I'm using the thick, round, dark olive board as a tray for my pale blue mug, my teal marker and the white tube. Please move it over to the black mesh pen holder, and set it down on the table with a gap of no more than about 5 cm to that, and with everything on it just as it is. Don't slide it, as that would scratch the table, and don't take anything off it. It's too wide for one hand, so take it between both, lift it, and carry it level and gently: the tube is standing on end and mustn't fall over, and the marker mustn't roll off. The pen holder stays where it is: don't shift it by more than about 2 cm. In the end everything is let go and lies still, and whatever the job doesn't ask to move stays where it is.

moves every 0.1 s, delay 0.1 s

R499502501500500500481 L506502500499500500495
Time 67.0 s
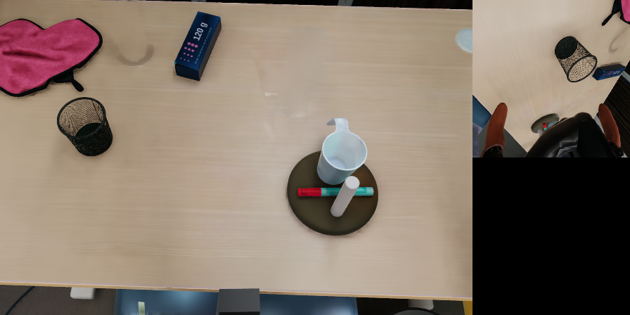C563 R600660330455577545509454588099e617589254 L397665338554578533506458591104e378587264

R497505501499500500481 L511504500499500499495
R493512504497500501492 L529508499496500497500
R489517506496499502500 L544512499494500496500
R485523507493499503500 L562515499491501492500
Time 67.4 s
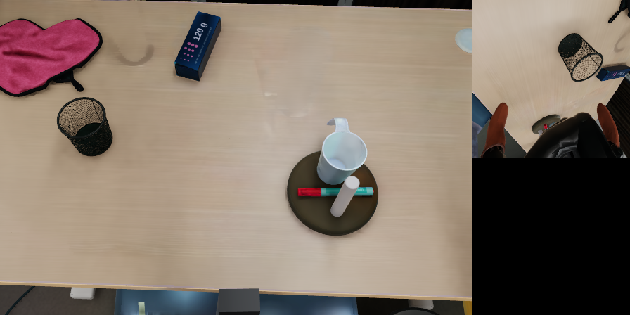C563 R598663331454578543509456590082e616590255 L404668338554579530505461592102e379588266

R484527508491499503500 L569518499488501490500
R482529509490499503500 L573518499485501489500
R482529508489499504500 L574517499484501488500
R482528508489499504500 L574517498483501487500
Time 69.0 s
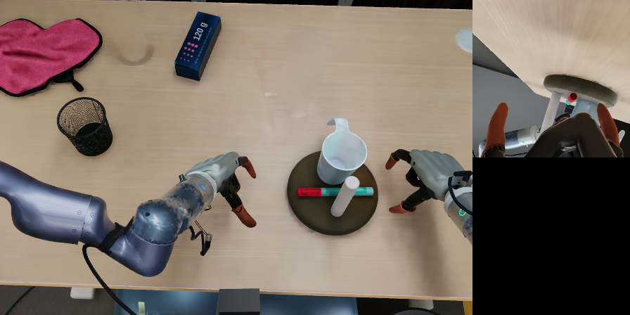C563 R573705340438579501509505599082e607605277 L507702333583551479505530595102e425622304

R495504501 L514506497e516499505
R498501501 L505503500e509495506
L501502499
hold
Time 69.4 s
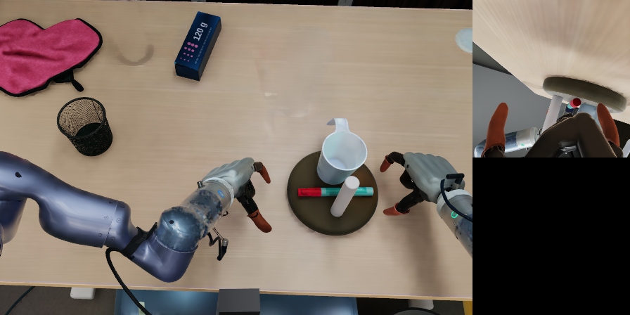C563 R571707340438579501509506599081e606607277 L512704332584550478506531595102e432623304

hold
hold
R505504502 L507506500
R509508502 L515512499
R504512500 L517513497
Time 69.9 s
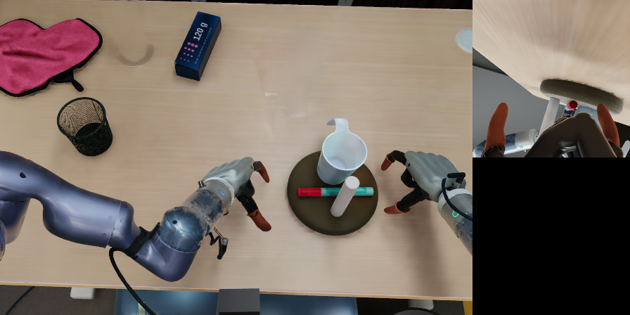C563 R572708341438578502509505599081e605608277 L513706332583551479505530595102e433623304

R495515497 L513512497e517500502
R492513496 L509510499e516497504
R493510497 L508509497
R496508498 L507507497
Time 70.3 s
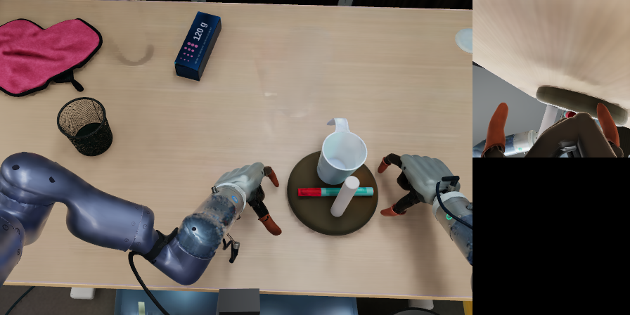C563 R571712341438578502509505600081e603612277 L518710332584551479505530595102e440624304

R497507498 L505506497
R499505498 L503504498e508495504
R499504498 L502503498e508493506
R500503498 L500502499
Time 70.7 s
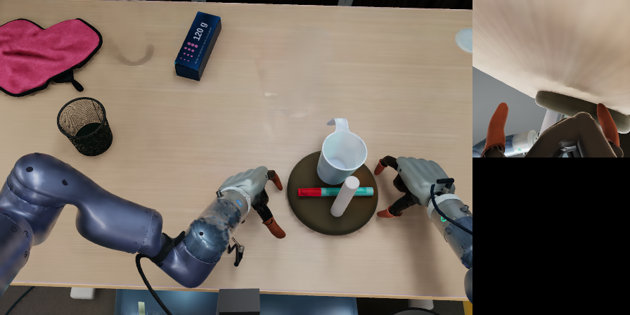C563 R570714342438579502509505600081e602614277 L519712331584550479505531595102e442624304

R500502498
R500502498
R500502498
R500502498
hold
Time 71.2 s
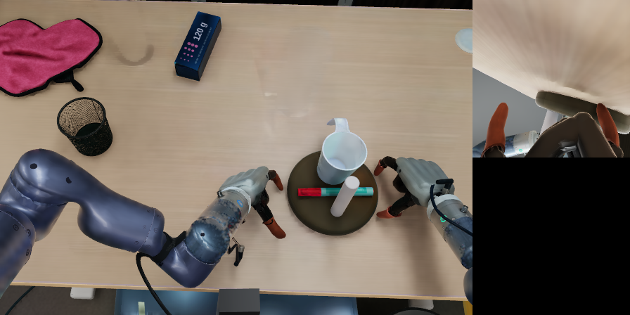C563 R570715341438579502509505599081e602614277 L520712331584550479506530595101e443623305

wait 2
R497500500 L502499499
R494500500 L505497499
R491499500 L508497498
R490499500500499501500 L509497497499501499500e509493505
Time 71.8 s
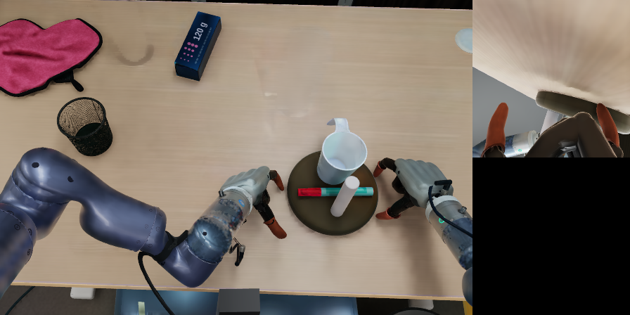C563 R569715341439579501509505599081e602615277 L520712331583551479506531595101e444623306

R489499500500498502500 L510498494499502498500e509492506
R488499500500498502500 L511497494500504498500
R485498499500497503500 L513496492499504497500
R482498499500497503500 L516495490499504496500
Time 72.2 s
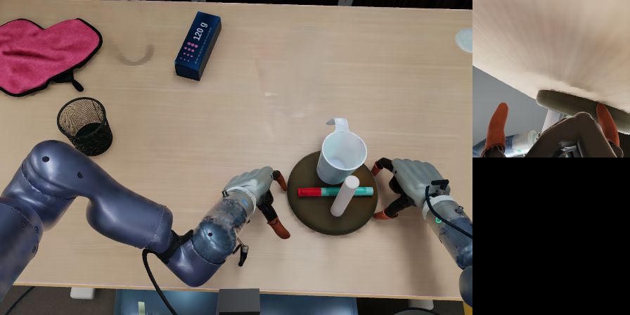C563 R568715341438579501508506599081e601615278 L521712331583551478506531595101e447621307

R480496499500496503500 L518492489499505496500
R479494499501496503500 L519489489499505495500e508491506
R478492499501496504500 L520486488499505495500e508489507
R477491498500496504500 L521485488500507496500
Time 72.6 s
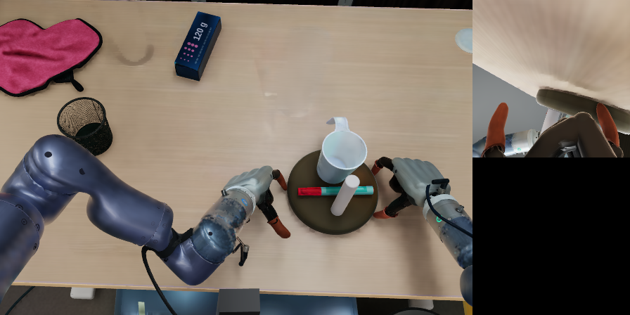C563 R568714341438579501508505600081e602614278 L521711331584550479506531595101e448619308

R478493498500496504500 L521488487499506496500
R477495498500496504500 L520491488499505495500
R477496498500496504500 L520492488499505495500
R477496498500496504500 L520492488499505495500
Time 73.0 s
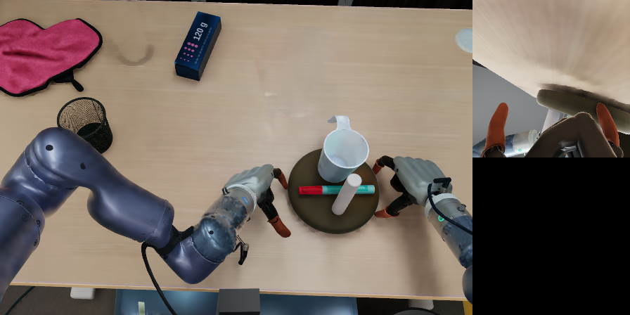C563 R568713341438579501508505600081e602613278 L522710331584550478506531595101e448618309

R477496498500496504500 L520492488499505495500
R477496498500496504500 L520492488499505495500
R477497498500496504500 L520492488499505495500
R477497498500496504500 L520492488499505495500
R476495498500496504500 L519490488499505495500
R475494499500496504500 L518489488499505495500
R470491500500495504500 L514486489499505495500
R466489500500495504500 L510484489499504495500
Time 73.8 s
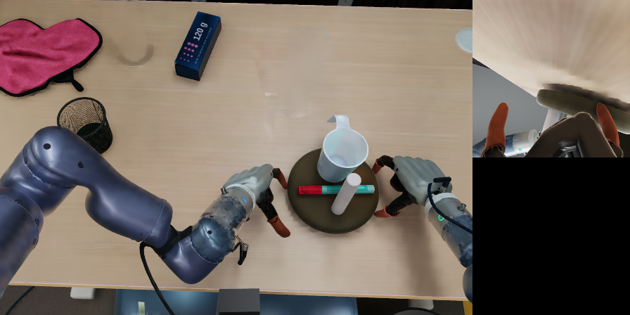C563 R568712341438579501508505600081e602613278 L521709331584550478506531595101e447617309

R459487501500494504500 L504482490500503495500e494489507
R454486501500494504500 L499481490500502495500e491488507
R447485503500493505500 L493481492500502496500
R443486503500492505500 L490482492500501495500
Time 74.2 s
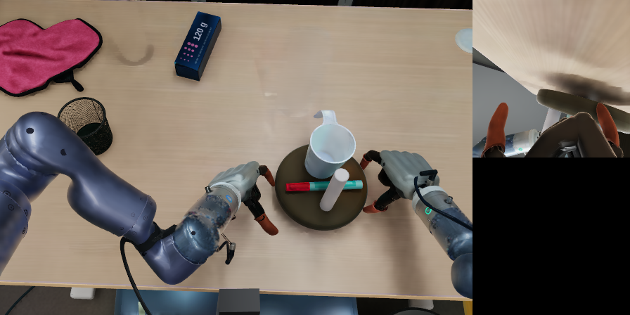C563 R560709342439579498504506600081e601611281 L514705331584550481503531595101e443614312

R439488503500492505500 L486484493500501495500
R436491502499492505500 L484486493500501495500
R436492502499492505500 L484488495500501495500
R436493501499492505500 L485490495501500495500
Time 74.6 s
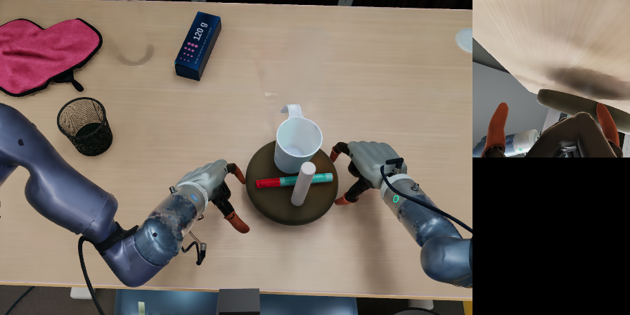C563 R546707346439579494498506600081e597612287 L500703331585550486497531595101e433611312

R436494499499492505500 L485490495501500495500
R436495499499491506500 L485490495500501494500
R436495499499491505500 L486490497501501494500
R437496497499491504500 L487491496501501495500
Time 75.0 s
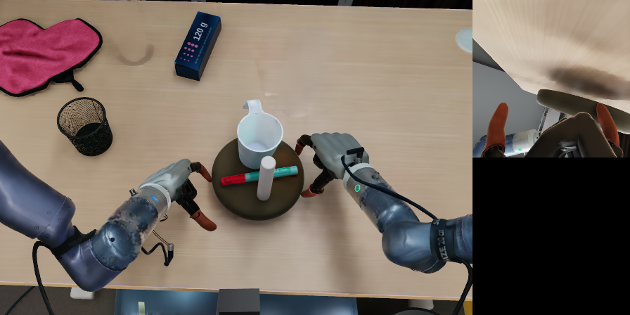C563 R529706349439579491492505600081e589614293 L485703332586550492491531595101e421609311

R437497495498491504500 L487491496500501495500
R437496495498491504500 L488490497500501494500
R438496494498491504500 L488491497501501494500
R438497493497491504500 L487491497501501495500
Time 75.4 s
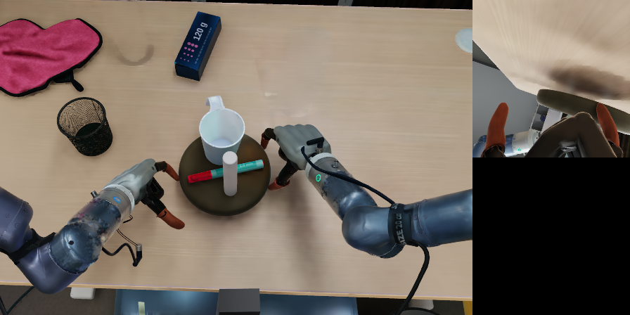C563 R513706353440579488486505599081e578616299 L470703333586550497485531594101e411606307

R438499492497490504500 L487493497501501495500
R438501492497490504500 L488495498501501495500
R441505490497491504500 L490499498501501495500
R443507489497492503500 L491501499501501495500
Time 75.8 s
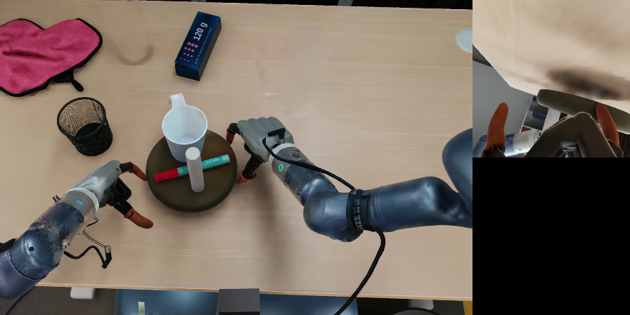C563 R497707356441579483479505598081e566618302 L455704333587550503479531593101e402603302

R448509487497492503500 L495503498500502496500
R453509487497492503500 L499504499501503496500
R461509486497493503500 L506504499501504496500
R467509485497494503500 L509504498501504496500
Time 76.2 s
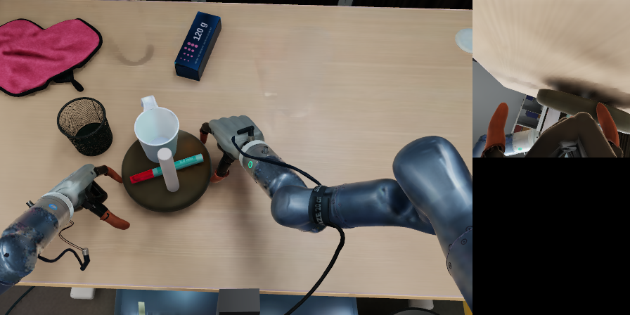C563 R485711359441579481475505597081e555622301 L444708334586550507474531592101e398603298

R474508485497495502500 L514502499501504496500
R478506484497495502500e485500498 L518500498500504496500
R482503485497496502500e489498500 L521497499501504496500
R484502484498496501500 L523496498501504495500e500504497
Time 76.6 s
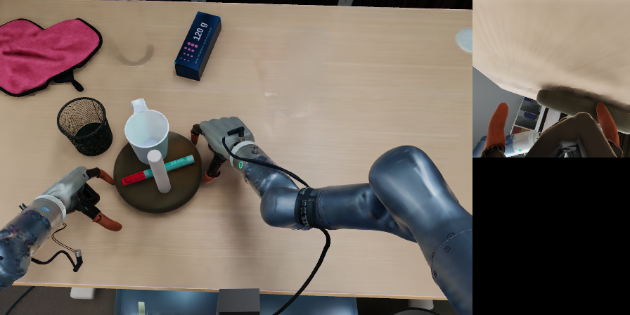C563 R482714359441578480474505596081e550623300 L441710334586551508473531591101e397604296

R484501484497496502500 L523495499501504495500
R485501485497497502500 L523494501501505495500
R486501486498497502500 L524494501501505495500
R485501486498496502500 L524493501501505496500
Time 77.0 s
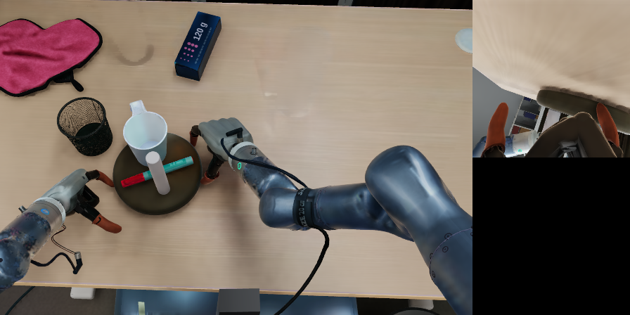C563 R481714359441578479473505596081e549623300 L441711333586551508473531591101e396605295

R485500486498496502500 L524493501501505496500
R486501485497497502500 L524493501501504495500
R486501485497497502500 L524493501501504495500
R486501485497497502500 L524493501501504495500
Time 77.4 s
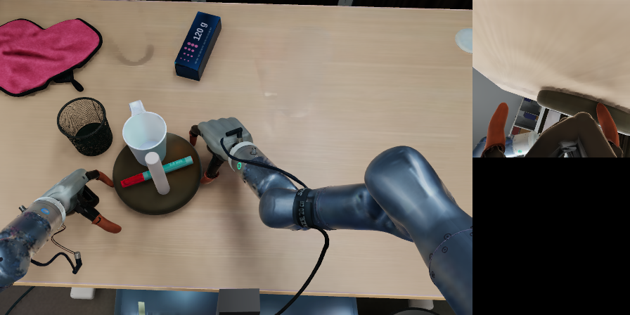C563 R481714359441578479473505596081e549623300 L440711333586551508473531591101e396605296

R486501485497497502500 L524493501501505495500
R487502486498497501500 L523494501501504495500
R487502487498497501500 L522495501501504496500
R488503488498497501500 L520496501502504496500
R489503489498497501500 L518497501501503496500
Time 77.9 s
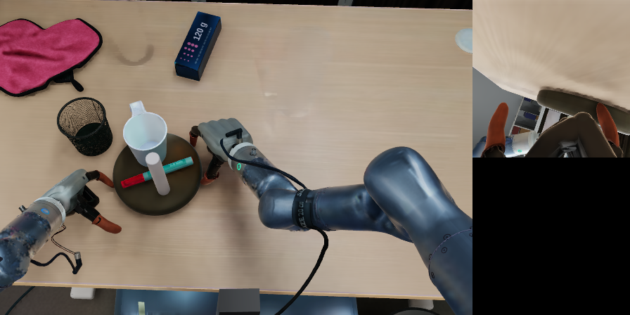C563 R481714359442579480473505596081e549623300 L440711333586551508473531591101e396605296

R491502491498498501500 L515498500501503497500
R493501493 L511498500501502498500
R495500496499499500500 L507499500501501499500
R498500498 L503500500500500499500
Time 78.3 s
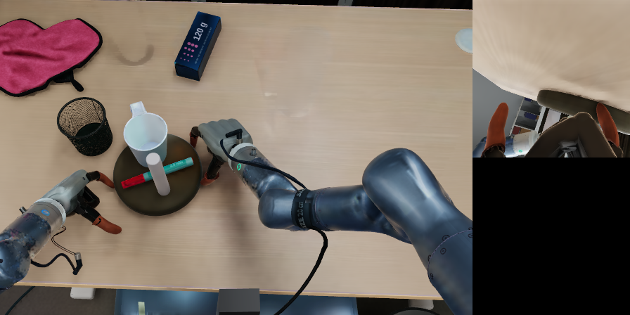C563 R481715359442579479473505596081e548624300 L440712333586551508473531591101e396605295

R501500500500500500500 L499499500
R504499501e499496503 L496499499500500500500
R508494503e504491508 L492494498
R511489505 L489489497
